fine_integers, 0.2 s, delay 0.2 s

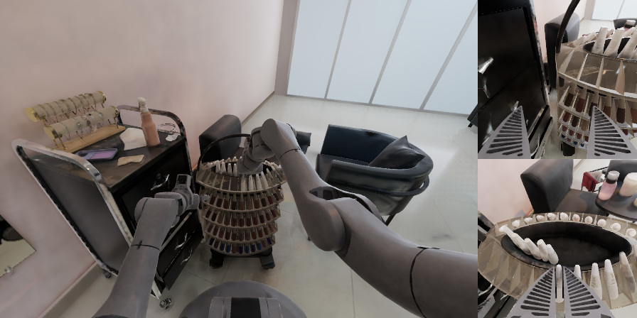R 586 6 763, 56 15 -82, 14 -99 -8, 12. L 516 231 690, 77 2 -64, 1 -100 -1, 119. Base. Camera -115 23 1314, 83 1 -55, 1 -100 1
58550,614,76262,-28780,-1672,-8937,1187,51632,23126,69003,-28268,-40,-13320,11911,0,0,0

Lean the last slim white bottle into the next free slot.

58075,588,75962,-28870,-1718,-8832,2611,51617,23129,68983,-28270,-41,-13315,11911,-15,-4,-4
